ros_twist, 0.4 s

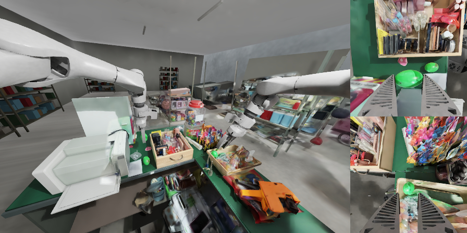R 548 -264 149, 7 33 -94, 44 -86 -27, 46. L 594 244 155, 13 5 -99, -92 -38 -14, 70. Base. Camera 53 24 566, 91 2 -41, 4 -100 4

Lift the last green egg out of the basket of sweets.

right_twist: {linear: {x: -0.002, y: 0.000, z: -0.001}, angular: {x: 0.00, y: 0.01, z: 0.00}}
right_gripper: {position: 0.046}
left_twist: {linear: {x: 0.014, y: 0.004, z: -0.181}, angular: {x: -0.12, y: 0.29, z: 0.00}}
left_gripper: {position: 0.066}
cmd_vel: {linear: {x: 0.000, y: 0.000}, angular: {z: 0.000}}
